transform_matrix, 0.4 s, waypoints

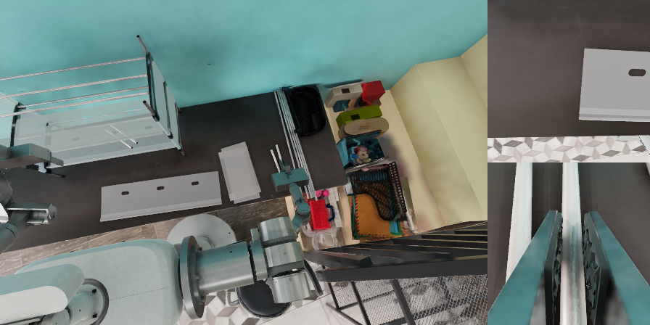R 379 -586 18, 85 1 -53, 1 -100 0, 10. L 483 418 310, 3 -3 -100, 0 -100 3, 94. Camera 70 -319 1260, 27 -5 -96, -20 -98 0
right matrix: 0.534 0.014 0.845 0.379 0.006 -1.000 0.013 -0.586 0.845 -0.002 -0.534 0.018; gripper: 0.010
left matrix: 0.999 0.000 0.032 0.483 0.001 -1.000 -0.030 0.418 0.032 0.030 -0.999 0.310; gripper: 0.094

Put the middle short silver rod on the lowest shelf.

right matrix: 0.528 0.009 0.849 0.381 0.011 -1.000 0.004 -0.587 0.849 0.007 -0.528 0.030; gripper: 0.000
left matrix: 1.000 -0.001 0.030 0.482 0.000 -1.000 -0.030 0.418 0.030 0.030 -0.999 0.310
